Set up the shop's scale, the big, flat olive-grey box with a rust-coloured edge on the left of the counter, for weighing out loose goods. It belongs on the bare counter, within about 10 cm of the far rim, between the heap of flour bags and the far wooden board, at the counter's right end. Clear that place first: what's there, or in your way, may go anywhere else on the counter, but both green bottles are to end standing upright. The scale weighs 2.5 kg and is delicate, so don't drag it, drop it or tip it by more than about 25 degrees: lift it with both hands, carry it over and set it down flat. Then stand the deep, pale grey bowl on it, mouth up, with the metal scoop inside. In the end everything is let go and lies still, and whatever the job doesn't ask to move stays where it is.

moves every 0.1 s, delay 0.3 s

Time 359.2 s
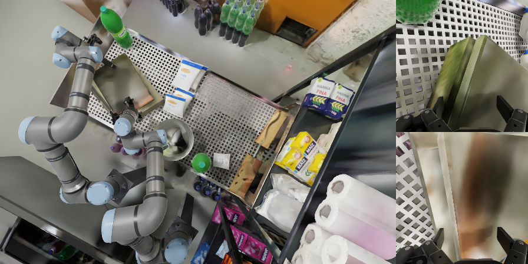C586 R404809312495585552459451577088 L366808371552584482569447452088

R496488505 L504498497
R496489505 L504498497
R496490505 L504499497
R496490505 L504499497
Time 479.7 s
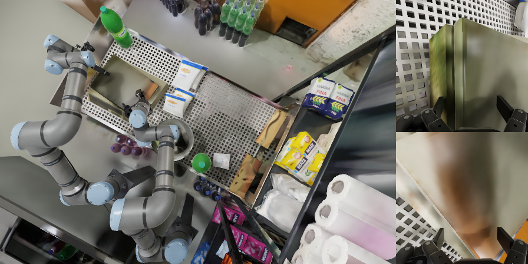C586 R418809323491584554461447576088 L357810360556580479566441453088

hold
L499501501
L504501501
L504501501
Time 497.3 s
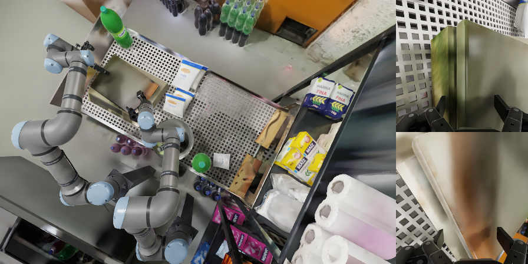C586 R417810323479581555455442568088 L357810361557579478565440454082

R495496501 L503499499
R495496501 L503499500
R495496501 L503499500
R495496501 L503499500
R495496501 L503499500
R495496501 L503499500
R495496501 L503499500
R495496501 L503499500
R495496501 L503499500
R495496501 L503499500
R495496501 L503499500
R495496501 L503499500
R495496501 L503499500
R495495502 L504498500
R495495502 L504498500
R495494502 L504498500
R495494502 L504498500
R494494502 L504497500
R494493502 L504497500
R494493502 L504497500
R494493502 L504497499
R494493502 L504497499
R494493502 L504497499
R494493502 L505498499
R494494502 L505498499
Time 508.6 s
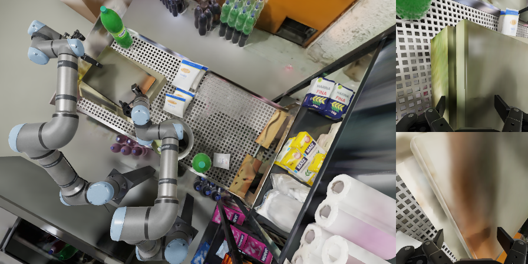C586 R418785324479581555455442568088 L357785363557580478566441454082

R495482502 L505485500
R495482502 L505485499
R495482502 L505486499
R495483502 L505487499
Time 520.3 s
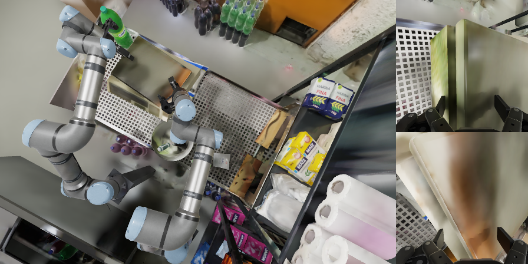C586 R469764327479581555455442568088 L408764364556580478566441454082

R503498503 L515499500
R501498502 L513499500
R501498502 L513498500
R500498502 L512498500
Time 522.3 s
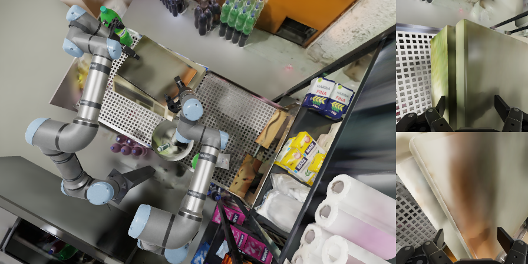C586 R476764327479581555455442568088 L415764365556580478566441454082

R496498502 L508499499
R495498502 L507499499
R495498502 L507499499
R494497502 L506499499
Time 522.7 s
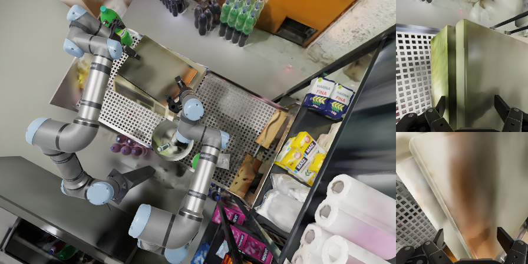C586 R477764327479581555455442568088 L416764365556580479566441454082

R494497502 L506499499
R494497502 L506499499
R494498502 L506499499
R494498502 L506499499
R494498502 L506499499
R494498502 L506499499
R494498502 L506499499
R495498502 L507499499
R496497502 L508499499
R498497501 L510499499
R499497501 L511499498
R501498501 L513499498
R502498501 L514499498
R504498500 L516499497
R505498500 L517499496
R506498499 L518499496
R507498499 L519498496
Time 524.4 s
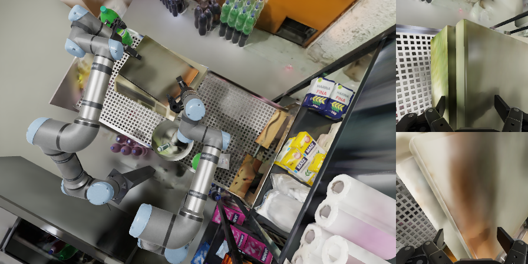C586 R478764327479581555455442568088 L417764365556580478566441454082

R508498499 L520497496
R508498499 L520497495
R508498499 L520496495
R508498499 L520496495
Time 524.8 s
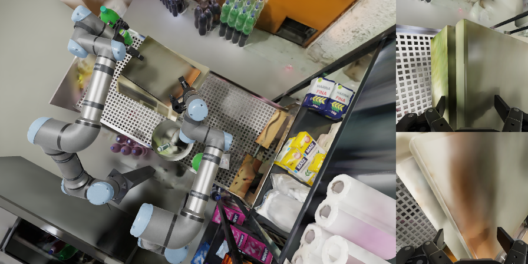C586 R480764327479581555455442568088 L420764364556580478566441454082

R508498499 L520496495
R508498499 L520496495
R508498498 L520496495
R508498498 L520496495
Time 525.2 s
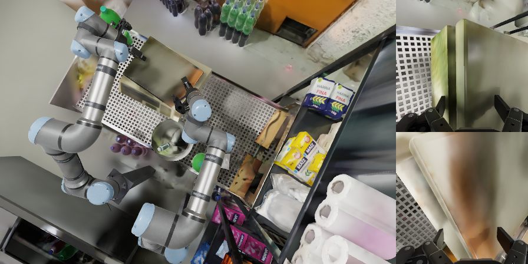C586 R484764326479581555455442568088 L423765364556580478566441454082

R508498498 L520496495
R508497499 L521496495
R508497499 L521496495
R508497499 L520496495
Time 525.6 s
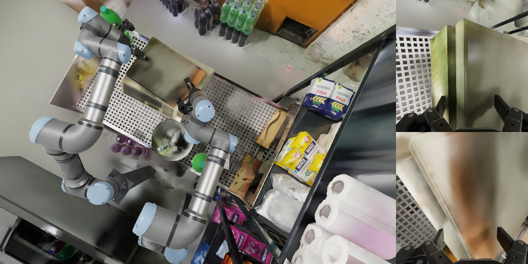C586 R488764326479581555455442568088 L426765363556580478566441454082

R508497499 L520496495
R508497499 L520496495
R508497499 L520496495
R508497499 L521496495
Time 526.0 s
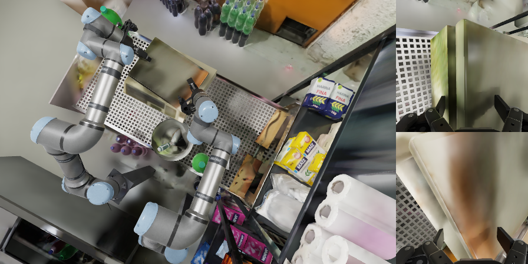C586 R491765325479581555455442568088 L430765363556580478566441454082

R508497499 L521496495
R508497499 L521496495
R508497499 L520496495
R508496500 L520496495
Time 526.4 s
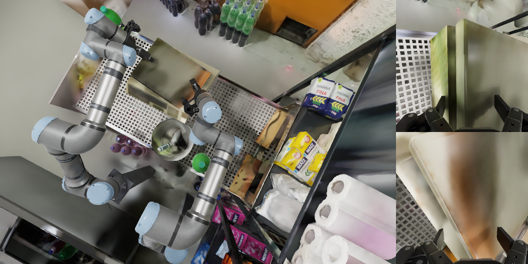C586 R494765325479581555455442568088 L433765362556580478566441454082

R508496500 L520496495
R508496500 L520496495
R508497500 L520497495
R508498500 L521497495
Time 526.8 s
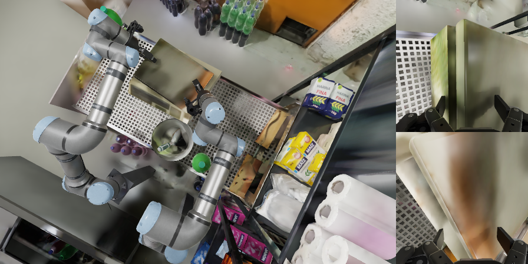C586 R497765324479581555455442568088 L436765362556580478566441454082

R508498500 L521496495
R509499500 L521496495
R508499500 L520496494
R508499500 L520497494
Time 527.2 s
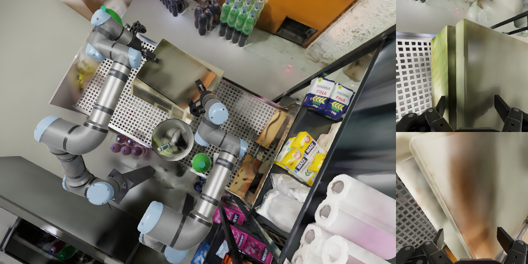C586 R501765323479581555455442568088 L440765361556580478566441454082

R505499500 L517497495
R505499500 L517496495
R504498501 L517496495
R503498501 L515496496
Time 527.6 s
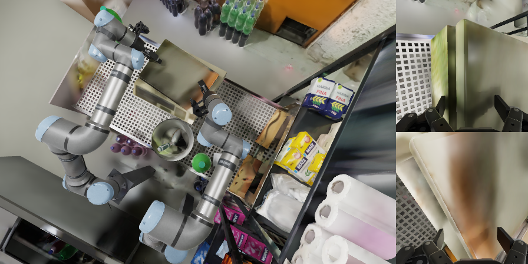C586 R504765323479581555455442568088 L443765360556580478566441454082

R503498501 L515496496
R503499501 L515496496
R502499501 L515496496
R501499501 L513496496
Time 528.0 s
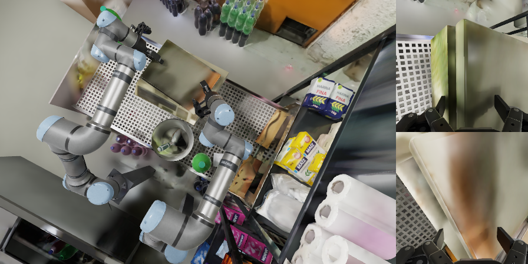C586 R506765322479581555455442568088 L445765360556580478566441454082

R501499501 L513497496
R500498501 L513497496
R500498502 L512497496
R500498502 L512497496
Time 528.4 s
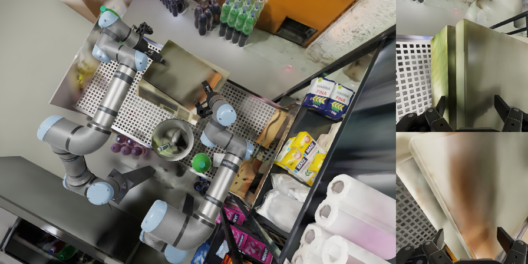C586 R508765322479581555455442568088 L447765360556580478566441454082

R499498502 L511497497
R499498502 L511497497
R498498502 L511497497
R498498502 L511497497
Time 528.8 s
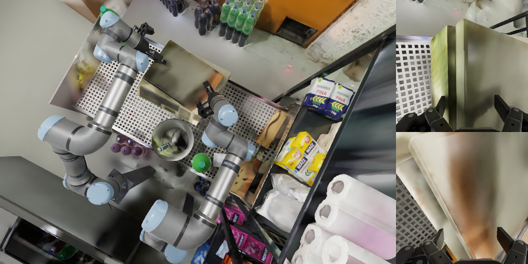C586 R510765322479581555455442568088 L449765359556580478566441454082

R498499502 L511497497
R498499502 L511497497
R498499502 L511497497
R498498502 L511498497
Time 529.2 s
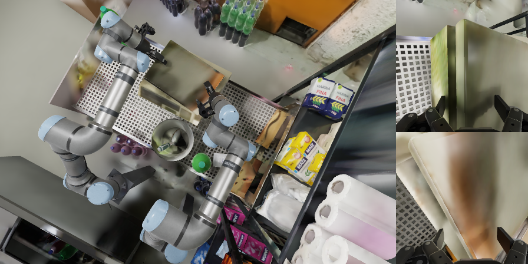C586 R511765322479581555455442568088 L450765359556580478566441454082

R498498502 L511498497
R497498502 L510498497
R497498502 L510498497
R497498502 L510498497
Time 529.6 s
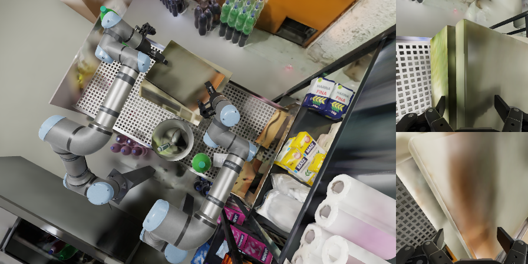C586 R512765322479581555455442568088 L451765359556580478566441454082

R497498502 L509498497
R496498502 L509498497
R495498502 L508498497
R495498502 L508498497
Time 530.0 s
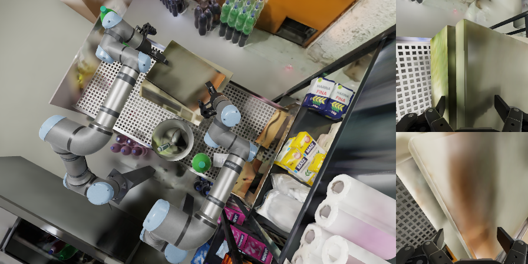C586 R512765321479581555455442568088 L451765359556580479566441454082

R494498503 L507499498
R494498503 L507499498
R494498503 L507499498
R494498503 L506499498
R494498503 L506499498
R494498503 L506499498
R494498502 L506499497
R494498502 L506499497
R494498502 L506499497
R494498502 L507498497
R495498502 L508498497
R497498501 L510498497
R498498501 L511498496
R500499500 L513498495
R501499500 L514499495
R503499499 L516499494
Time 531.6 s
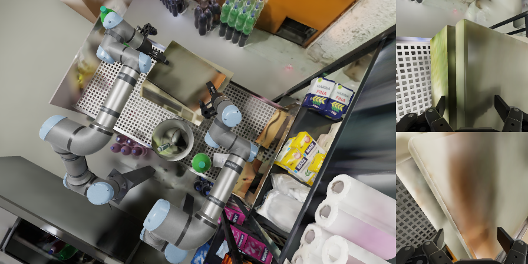C586 R513765321479581555455442568088 L452765359556580478566441454082

R504500498 L517499493
R506500498 L518499493
R506500497 L519498492
R507500497 L520498492
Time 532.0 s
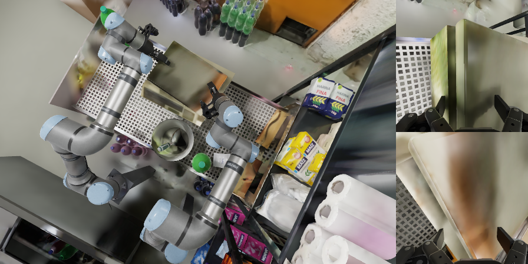C586 R515765321479581555455442568088 L454765358556580478566441454082

R507500497 L520497492
R507500497 L520497492
R507500497 L520497492
R507500497 L520497492
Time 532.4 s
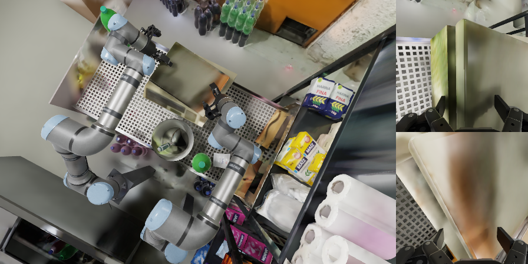C586 R518766320479581555455442568088 L457766357556580478566441454082

R507500498 L520497492
R507500498 L519497492
R507500498 L519497492
R507500498 L519497492
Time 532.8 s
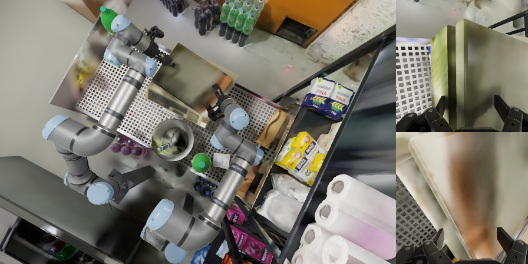C586 R521766319479581555455442568088 L460766356556580478566441454082

R507500498 L520497492
R507500498 L520497491
R507500498 L520497491
R507500498 L520497491
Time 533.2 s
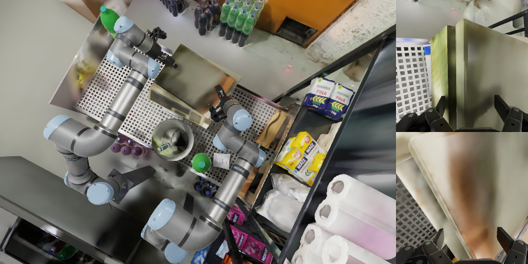C586 R524766317479581555455442568088 L463767355556580478566441454082

R507500498 L520497491
R507500498 L520497492
R507500498 L520497492
R507500498 L520497491
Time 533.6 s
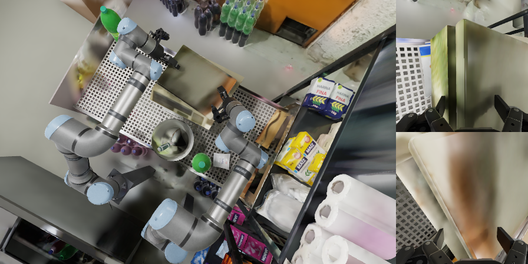C586 R527767316479581555455442568088 L466767354556580478566441454082

R507500498 L520497491
R507500498 L520498491
R508500498 L520497491
R508500498 L520497491
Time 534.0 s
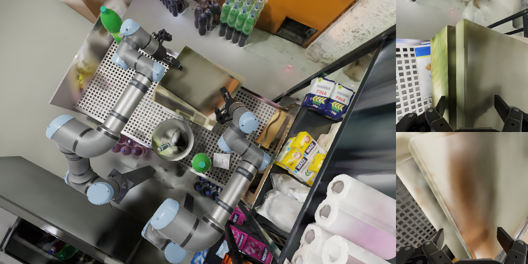C586 R530767315479581555455442568088 L469767353556580478566441454082

R508500499 L520497491
R508500499 L520497491
R507500499 L520497491
R507500498 L520498491
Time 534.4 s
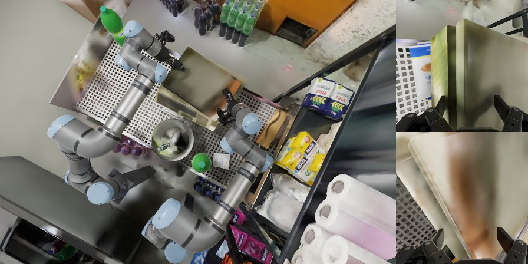C586 R533767314479581555455442568088 L472768352556580478566441454082

R507500498 L520498491
R507500498 L520498491
R507500498 L520498492
R507500499 L521498492
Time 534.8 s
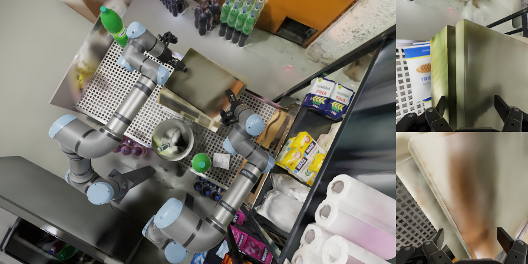C586 R536768313479581555455442568088 L475768350556580478566441454082

R508500499 L521499492
R508500499 L521499491
R508500499 L521500491
R507499499 L521499491
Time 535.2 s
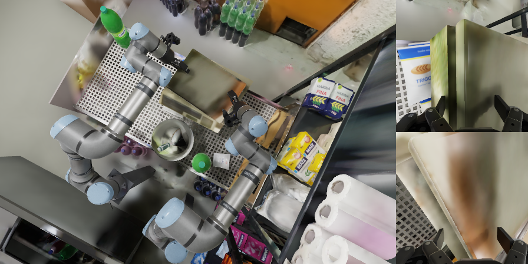C586 R539768312479581555455442568088 L478768349557580479566441454082

R507500498 L520500491
R507500498 L520500491
R507500498 L520501491
R507500498 L520501490
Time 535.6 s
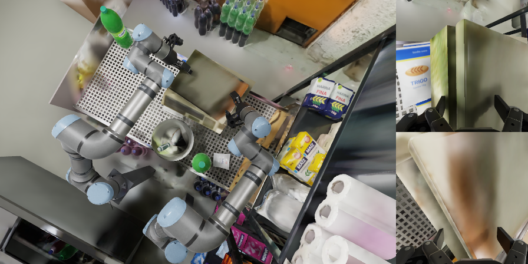C586 R543769311479581555455442568088 L482768348557580479566441454082

R507500497 L520501490
R504500499 L517501491
R503500499 L516501491
R503500499 L516501491
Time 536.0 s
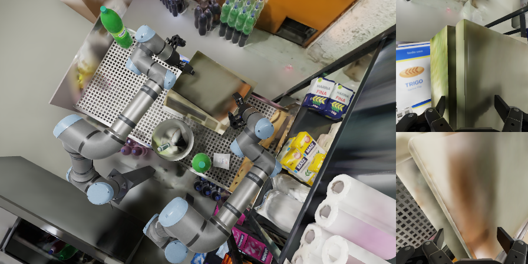C586 R546769309479581555455442568088 L485768347557580479566441454082

R502500500 L515501492
R502500500 L515500492
R502500500 L515500492
R501500500 L514500492
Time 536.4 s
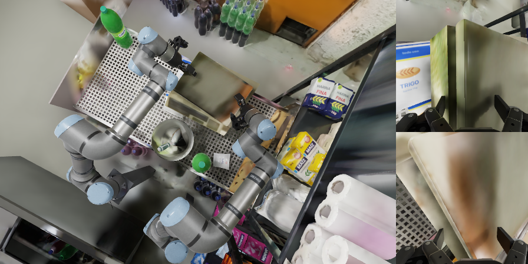C586 R549770308479581555455442568088 L487769345557580479566441454082

R500500500 L513500493
R500500500 L513500493
R499500500 L512500493
R499500501 L512500493
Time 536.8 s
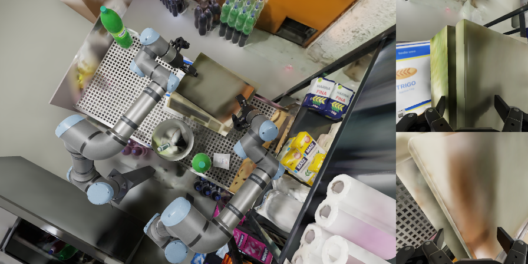C586 R550770307479581555455442568088 L489769345557580479566441454082

R499500501 L512500493
R498500501 L511500494
R498500501 L511500494
R497500501 L511500494
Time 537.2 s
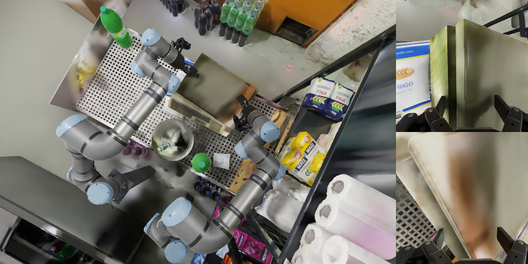C586 R552770307479581555455442568088 L491769344557580479566441454082

R497500501 L510500494
R497500502 L510500494
R497500502 L510500494
R497500502 L510500494
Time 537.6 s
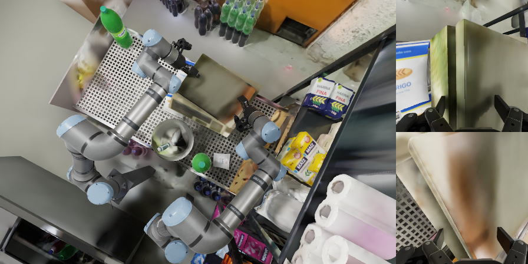C586 R553770306479581555455442568088 L492769343557580479566441454082

R497500502 L510500494
R498500501 L511499494
R497499502 L510499494
R497499502 L510499494
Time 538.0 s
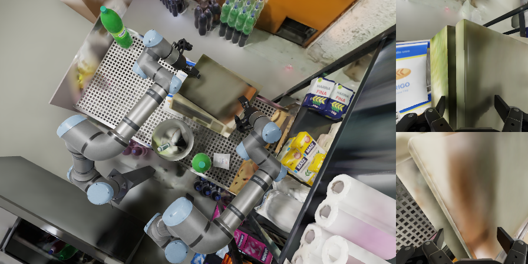C586 R554770306479581555455442568088 L492770343557580479566441454082

R497499502 L510499494
R497499502 L509499495
R496499503 L509499495
R495499503 L508499496
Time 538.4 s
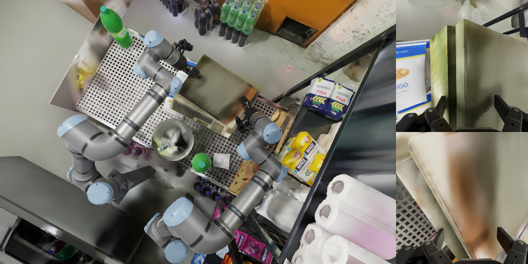C586 R554771305479581555455442568088 L493770342557580479566441454082

R495499503 L508499496
R494498504 L507499496
R494498504 L507499496
R494498504 L507499496
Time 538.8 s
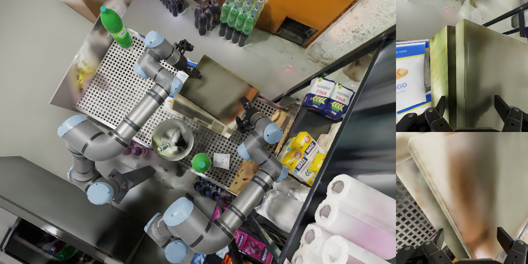C586 R555771305479581555455442568088 L494770342556580479566441454082

R494498504 L507499497
R493498504 L506499497
R493498504 L506499497
R493498504 L506499496
R493498504 L506499496
R493498504 L506499496
R493498504 L506499496
R494498503 L507499496
R495498503 L508498496
R497498502 L510498495
R498499501 L511498494
R500499501 L513499493
R501499500 L514499493
R503499499 L516499492
R504500499 L517500491
R505500498 L518500490
R506500498 L519500490
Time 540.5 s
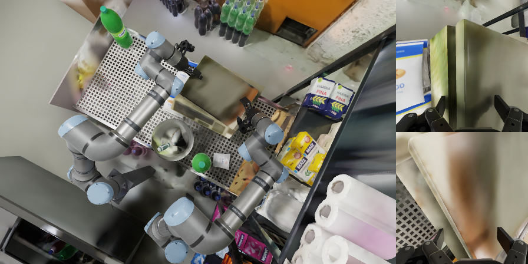C586 R556771304479581555455442568088 L495770341557580479566441454082

R507500497 L519500489
R507500497 L519500489
R507500497 L519501489
R507500497 L519501489
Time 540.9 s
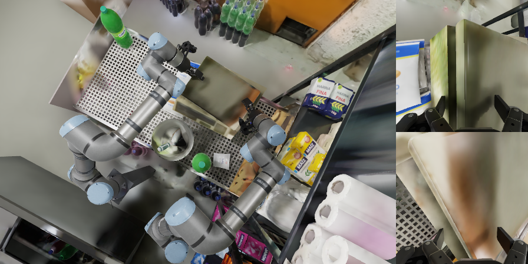C586 R559771303479581555455442568088 L498770340557580479566441454082

R507500497 L519501489
R507500497 L519501489
R507500497 L519501489
R507500497 L519500489
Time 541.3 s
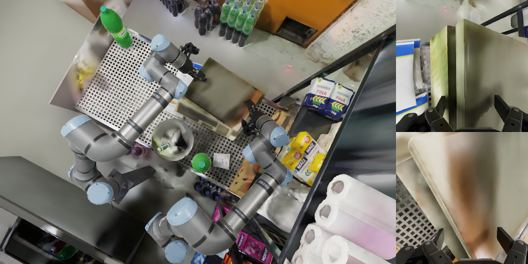C586 R562772301479581555455442568088 L501771339557580479566441454082

R507500497 L519500489
R507500497 L519500489
R507500497 L519501489
R507501498 L519501489
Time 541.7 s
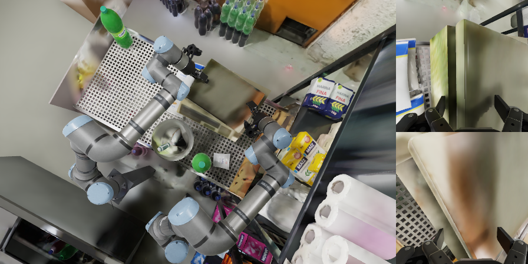C586 R565772300479581555455442568088 L504771337557580479566441454082

R507501498 L519501489
R507501498 L519501489
R507500497 L520500489
R507500497 L520500489
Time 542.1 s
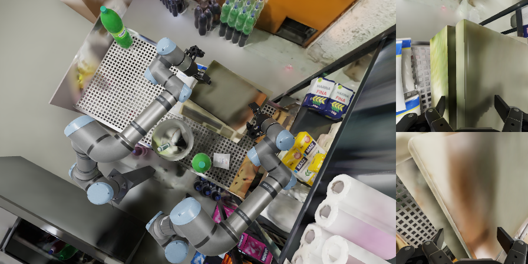C586 R568772298479581555455442568088 L507772335557580479566441454082

R508500497 L520500489
R508500497 L520500489
R507501498 L519500489
R507502498 L519501489
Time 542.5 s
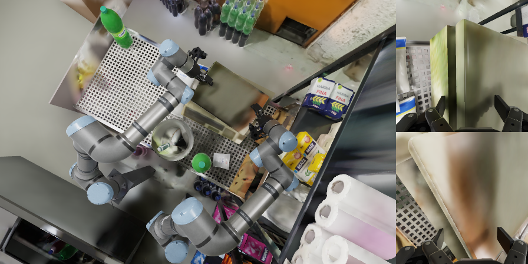C586 R571773296479581555455442568088 L509772334556580479566441454082

R506504498 L518502490
R506505498 L518504490
R503504499 L515503491
R502504499 L514504491
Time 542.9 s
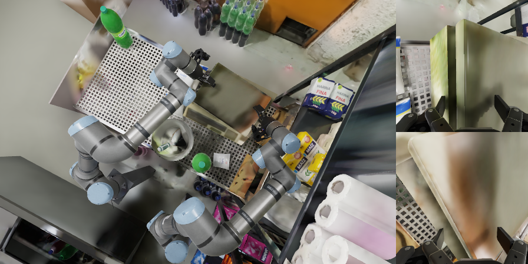C586 R574773295479581555455442568088 L513773332556580479566441454082

R502503499 L514504491
R501503500 L513503491
R500504500 L512504492
R499506501 L511505492
